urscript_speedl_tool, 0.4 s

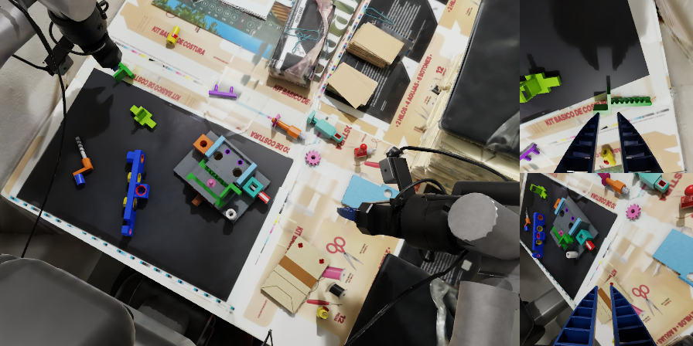R 169 783 94, -53 82 22, 85 51 12, 16. L -358 889 468, -2 100 0, -68 -1 73, 23. Camera 971, 0 98 22, 100 0 0

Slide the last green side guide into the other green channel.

speedl(in_tool([0.000, 0.000, 0.000, 0.00, 0.00, 0.00]), a=5) # right
rq_move(218) # right
speedl(in_tool([0.001, 0.001, 0.007, 0.00, 0.00, -0.04]), a=5) # left
rq_move(201) # left
